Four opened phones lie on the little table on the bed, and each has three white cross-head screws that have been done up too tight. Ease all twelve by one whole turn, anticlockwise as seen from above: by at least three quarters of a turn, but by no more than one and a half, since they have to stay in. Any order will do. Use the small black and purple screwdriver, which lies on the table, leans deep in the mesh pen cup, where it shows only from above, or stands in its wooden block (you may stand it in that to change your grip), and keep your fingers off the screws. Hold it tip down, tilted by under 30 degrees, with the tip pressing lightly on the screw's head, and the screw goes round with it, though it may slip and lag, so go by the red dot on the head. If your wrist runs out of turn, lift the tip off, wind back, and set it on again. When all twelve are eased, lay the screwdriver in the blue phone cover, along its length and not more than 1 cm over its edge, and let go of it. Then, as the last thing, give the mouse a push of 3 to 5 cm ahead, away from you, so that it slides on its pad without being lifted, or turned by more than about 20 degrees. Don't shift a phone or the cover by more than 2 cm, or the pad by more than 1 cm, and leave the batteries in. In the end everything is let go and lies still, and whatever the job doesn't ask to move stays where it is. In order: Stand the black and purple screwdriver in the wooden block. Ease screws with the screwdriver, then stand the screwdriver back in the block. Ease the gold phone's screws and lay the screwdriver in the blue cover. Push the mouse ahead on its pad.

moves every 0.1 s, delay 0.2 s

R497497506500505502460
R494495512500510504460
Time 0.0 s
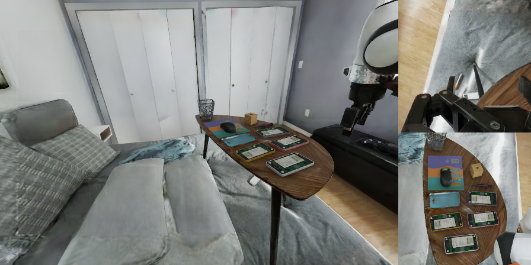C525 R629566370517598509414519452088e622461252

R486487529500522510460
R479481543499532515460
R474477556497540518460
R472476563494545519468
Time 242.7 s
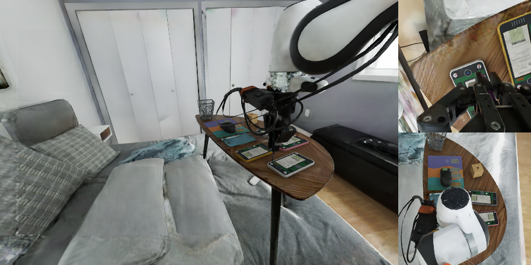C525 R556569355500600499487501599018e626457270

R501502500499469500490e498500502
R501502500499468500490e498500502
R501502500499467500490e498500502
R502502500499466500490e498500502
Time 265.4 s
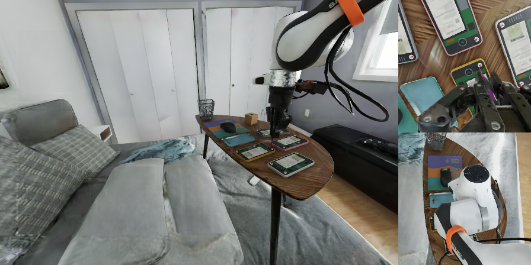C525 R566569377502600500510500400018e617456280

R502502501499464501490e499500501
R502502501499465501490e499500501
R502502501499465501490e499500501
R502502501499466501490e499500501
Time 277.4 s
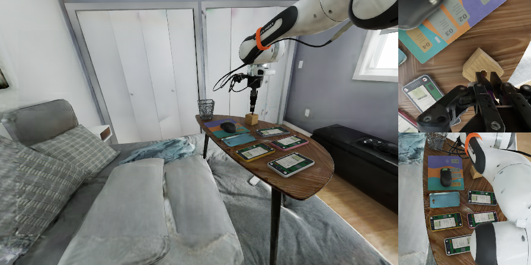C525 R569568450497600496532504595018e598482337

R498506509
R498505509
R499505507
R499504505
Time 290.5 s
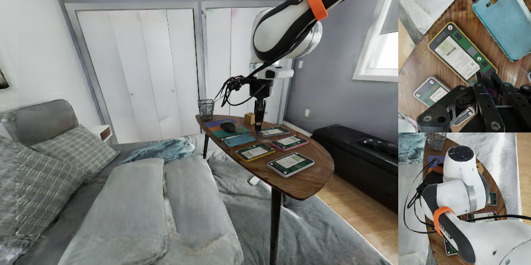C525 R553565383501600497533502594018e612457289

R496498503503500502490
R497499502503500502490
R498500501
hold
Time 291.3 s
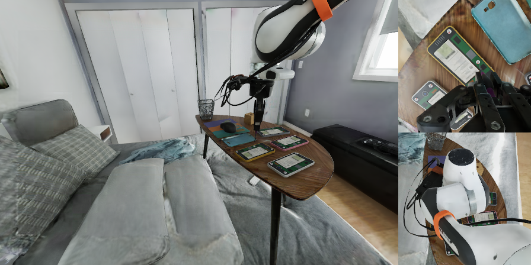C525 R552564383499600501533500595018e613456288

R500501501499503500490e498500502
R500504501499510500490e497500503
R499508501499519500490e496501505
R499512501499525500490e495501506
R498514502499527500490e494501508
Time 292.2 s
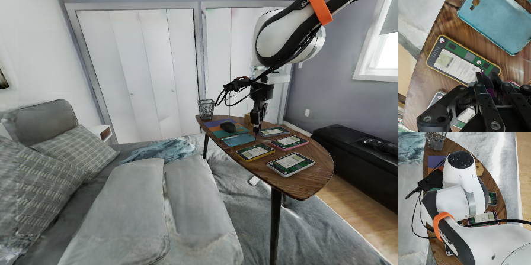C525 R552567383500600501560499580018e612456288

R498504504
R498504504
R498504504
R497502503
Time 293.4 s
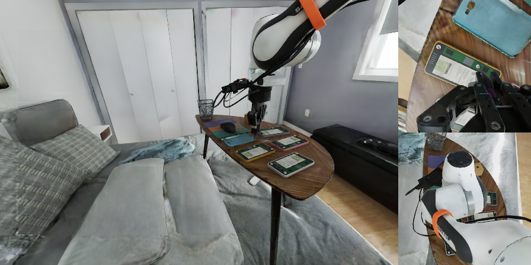C525 R551568384500600501562500578018e611457290

R501500498
R501500498
R501500498
R501500498
R501500498
R501500498
R501500498
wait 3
R501501499e501500499
R501503499e500500501
R501505498499500500490e499500502
R501504499e499500502
R501504500
R501503501
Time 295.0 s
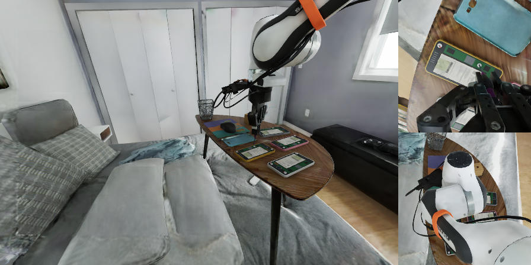C525 R552569383500600499562501578018e611457290

R501503501
R501503501
R501503501
R501503501
R501503501
R501502501
R501502501
R501502501
R500502501
R500502501
R500502501
R500502501
R500502501e499500502
R500502501500499499490e499500502
R500502501500497499490e499500502
R500502501500496499490e499500502
R500502501500494499490e499500502
R500502501500493499490e499500502
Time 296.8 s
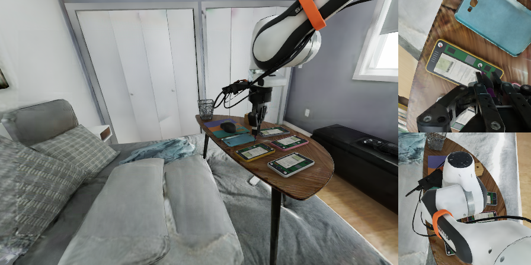C525 R552569383500600499561501579018e611457290

R500502501500491499490e499500502
R500502501500489499490e499500502
R500502501500488499490e499500502
R500502501500486499490e499500502
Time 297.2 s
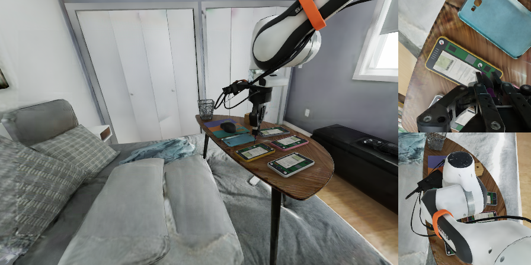C525 R552569383500600499554501584018e611457290

R500502500500485499490e499500502
R500502500500483499490e499500502
R500502500500482499490e499500502
R500502500500481499490e499500502
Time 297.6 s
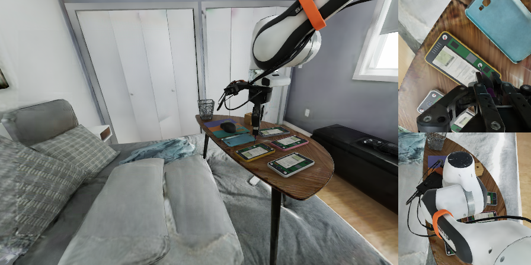C525 R552569383500600499542501591018e611457290

R500502500500480499490e499500502
R500502500500478500490e499500502
R500502500500477500490e499500502
R500502500500476500490e499500502
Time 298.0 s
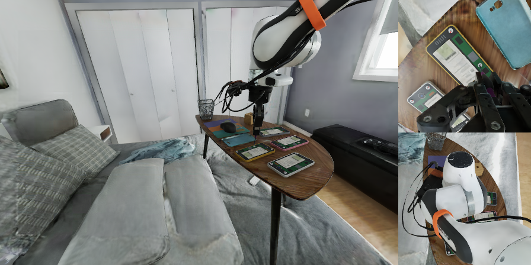C525 R552569383500600499523501597018e611457290

R500502500500475500490e499500502
R500502500500474500490e499500502
R500502500500473500490e499500502
R500502500500472500490e499500502
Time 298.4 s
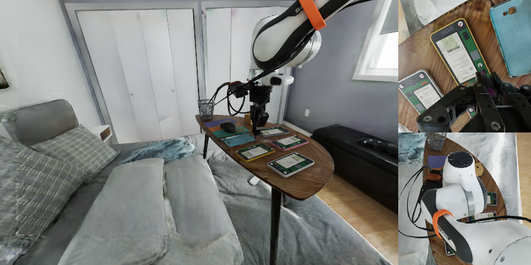C525 R552569383500600499497501600018e611457290

R500502500500471500490e499500502
R499502500500470500490e499500502
R499502500500469500490e499500502
R499502500500469500490e499500502
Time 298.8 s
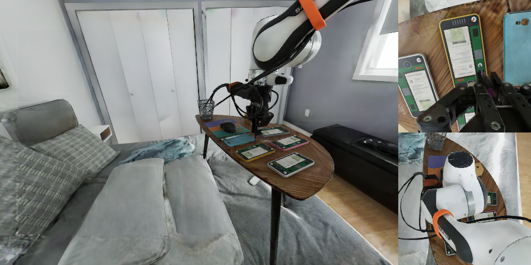C525 R552569383500600499468501595018e611457290

R499502499500468500490e499500501
R499502499500467500490e499500501
R499502499500466500490e499500501
R499502499500466500490e499500501
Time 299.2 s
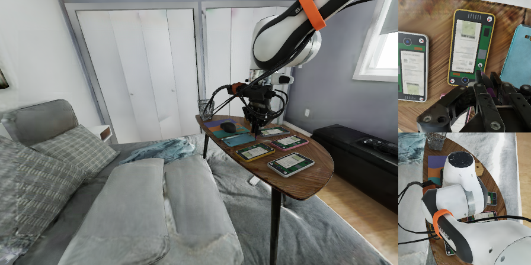C525 R552569383500600498440501580018e611457290

R499502499500465500490e499500501
R499502499500464500490e499500501
R499502499500464500490e499500501
R499502499500464500490e499500501
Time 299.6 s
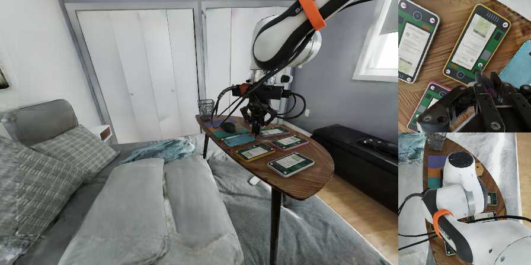C525 R552569383500600498416501553018e611457290

R499502499500463500490e499500501
R499502499500463500490e499500501
R499502499500462500490e499500501
R499502499500462500490e499500501
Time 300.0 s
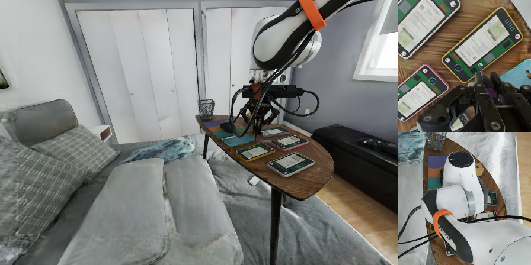C525 R552569383500600498402501519018e611457290

R499502499500462500490e499500501
R499502499500462500490e499500501
R499502499500461500490e499500501
R499502499500461500490e499500501
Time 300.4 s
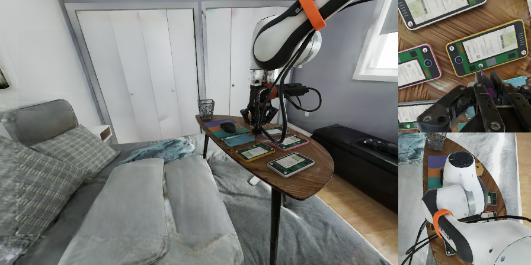C525 R553569383501600499402500480018e611457290

R499502499500461500490e499500501
R498502499500461500490e499500501
R498502499500461500490e499500501
R498502499500461500490e499500501
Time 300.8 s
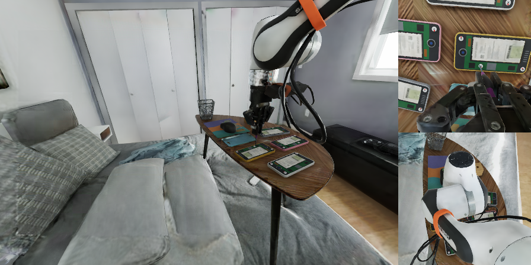C525 R553569383501600499418500443018e611457290

R498500499500461500490e500500500
R497500499500462500490e500500500
R497500499500462500490e500500500
R497500500500462500490e500500500
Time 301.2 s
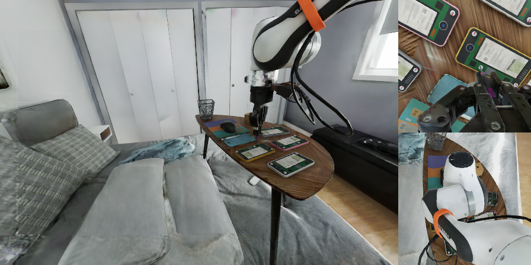C525 R553570383501600499446499416018e611457290

R497500500500462500490e500500500
R497500500500462500490e500500500
R497500500500462500490e500500500
R497500500500463500490e500500500
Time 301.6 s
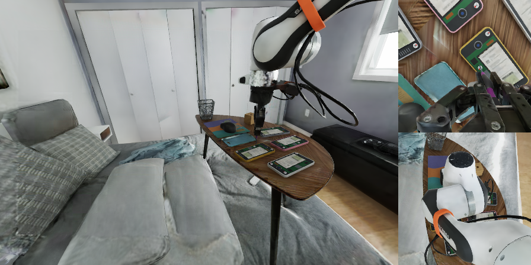C525 R553570383501600499482499402018e611457290

R497500500500463500490e500500500
R497500500500464500490e500500500
R497500500500464500490e500500500
R497500499500465500490e500500500
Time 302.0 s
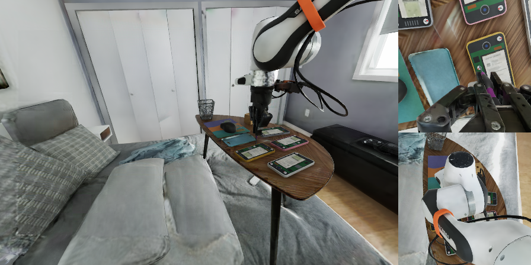C525 R553570383501600499519499402018e611457290

R497500499500465500490e500500500
R497500499500466500490e500500500
R497500499500467500490e500500500
R497500499500467500490e500500500
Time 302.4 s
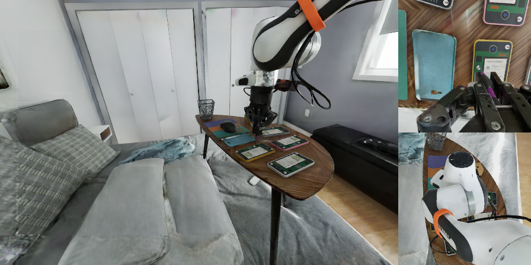C525 R553570384501600499552499415018e611457290

R497500499500468500490e500500500
R497499499500469500490e500500500
R497500499500470500490e500500500
R496499499500471500490e500500500
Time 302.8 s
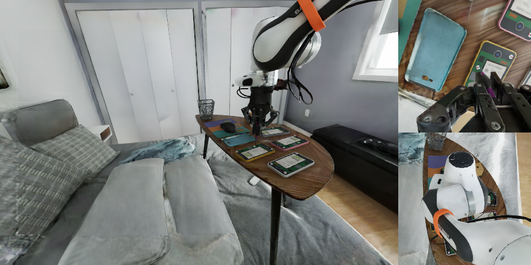C525 R553570384501600499577499436018e611457290

R496499499500472500490e500500500
R496499499500473500490e500500500
R496499499500473500490e500500500
R496499499500474500490e500500500
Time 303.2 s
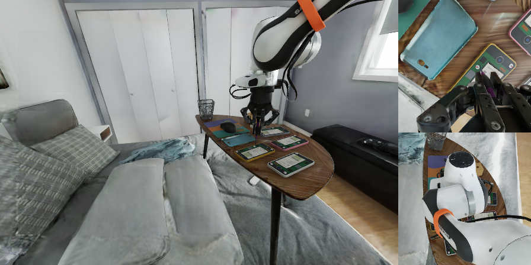C525 R553570384500600499592499461018e611457290

R496499499500476500490e500500500
R496499499500477500490e500500500
R496499498500478500490e500500500
R496499498500479500490e500500500
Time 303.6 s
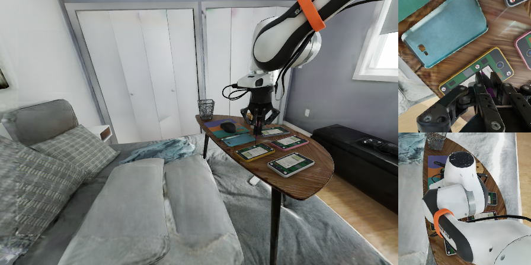C525 R553570384500600499599500485018e611457291

R496499498500481500490e500500500
R496499498500482500490e500500500
R495499498500484500490e500500500
R495499498500485500490e500500500
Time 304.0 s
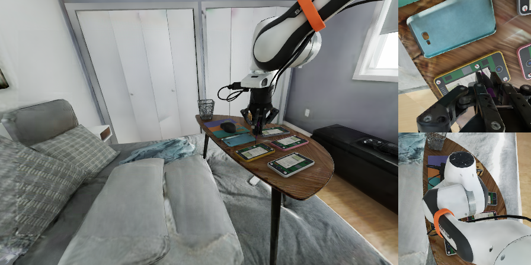C525 R553570384500600499600500504018e611457291

R495499498500486500490e500500500
R495499498500488500490e500500500
R495499498500489500490e500500500
R495499498500491500490e500500500
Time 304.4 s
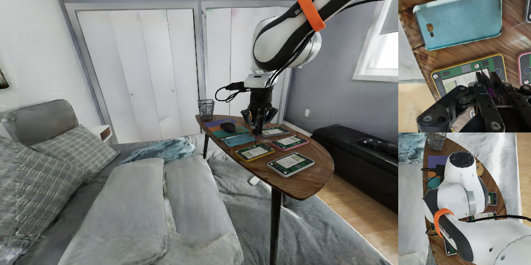C525 R553570384500600499598500518018e611457291

R495499498500492500490e500500500
R495499498500494500490e500500500
R495499498500496500490e500500500
R495499498e500500500
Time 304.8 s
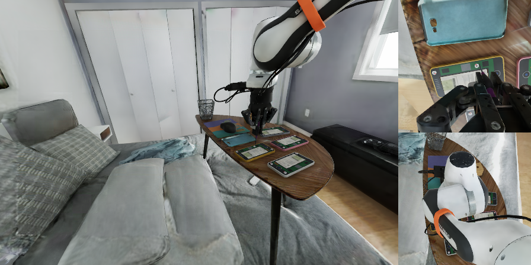C525 R553570384500600499597500526018e611457291

R495499498
R495499498
R495499498
R496499498
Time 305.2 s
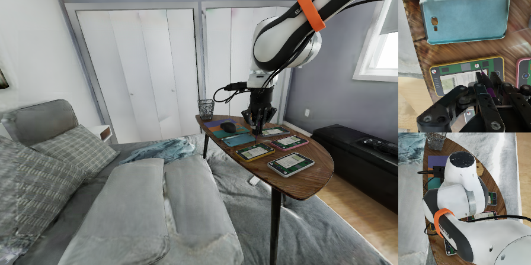C525 R553570384500600499596500528018e611457291

R497499499
hold
hold
hold
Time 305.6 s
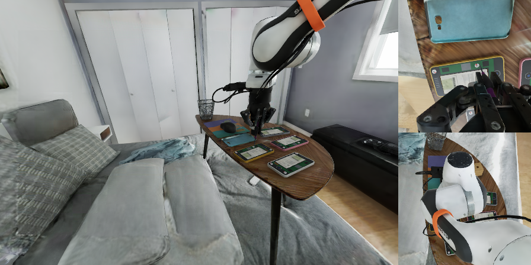C525 R552570383500600499596500529018e611457291

hold
R501487501
R501475501
R501471501
R501469502
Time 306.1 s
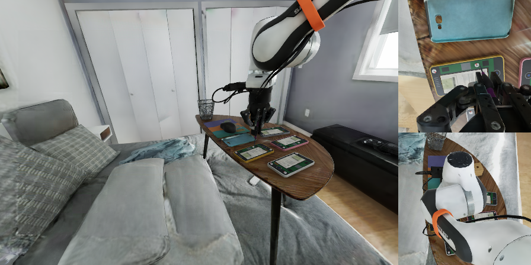C525 R552569383500600498596500529018e611457290

R502476500502524500490
R502482498502548500490
R502488497502566500490
R502490497502575500490
